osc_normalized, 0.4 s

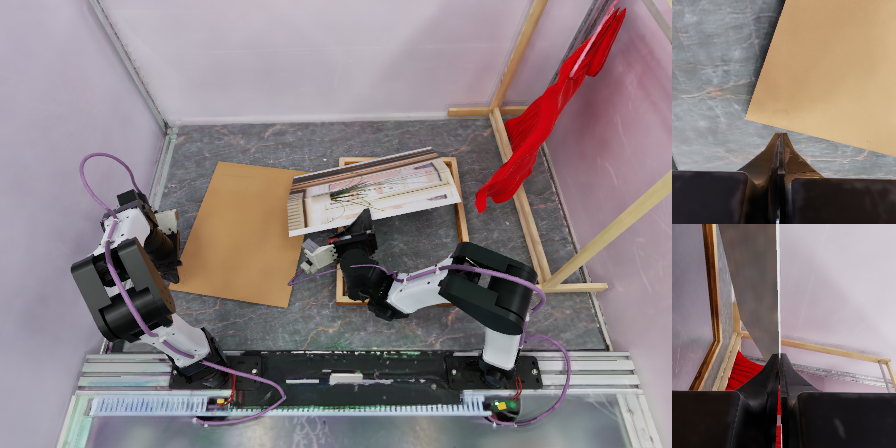R 318 -28 154, 99 13 -10, 8 16 98, 2. L 217 429 42, 7 2 -100, 18 -98 0, 0. Camera -163 10 952, 50 3 -87, 0 -100 -3

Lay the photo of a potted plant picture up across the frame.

[-0.001, -0.034, 0.004, -0.002, -0.005, -0.159, 1.00, 0.004, -0.003, 0.000, -0.006, -0.001, 0.002, 1.00]
